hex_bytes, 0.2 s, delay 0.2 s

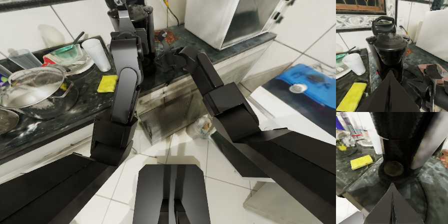R -61 327 487, -78 42 47, 52 0 85, 0. L -127 198 433, -13 23 96, 99 0 13, 0. Base. Camera 579, 0 86 51, 100 0 0

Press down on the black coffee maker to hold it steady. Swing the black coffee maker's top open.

84C7EA9578188237F1FFF800800800800800800FFF800800800
